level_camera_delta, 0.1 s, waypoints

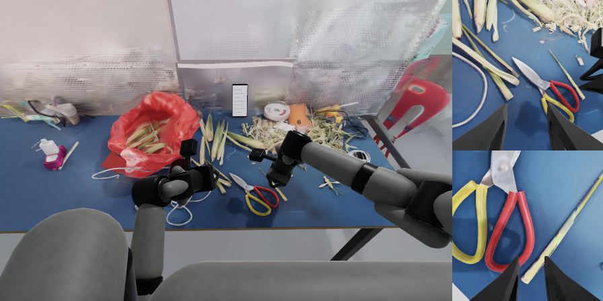R 161 623 448, -13 99 7, 49 0 87, 23. L -45 532 410, 44 62 65, 88 -44 -18, 37. Base. Camera 680, 0 72 70, 100 0 0

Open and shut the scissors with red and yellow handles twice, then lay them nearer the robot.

R498500504500500500499 L500499499500499501501 B500500500
